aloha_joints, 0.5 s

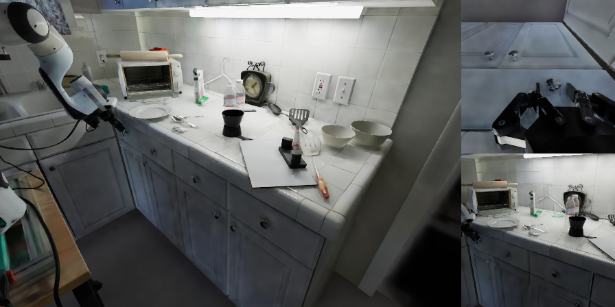R joints 49 52 -8 -97 -46 163 87, 538 473 -129, 43 1 -90, -3 100 -1, 57. Camera 133 -776 419, 62 60 -51, 70 -71 1
[0.856, 0.914, -0.142, -1.699, -0.800, 2.838, 1.519, 0.64]

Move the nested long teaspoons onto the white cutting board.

[0.862, 0.492, -0.037, -1.980, -0.549, 2.587, 1.619, 0.49]
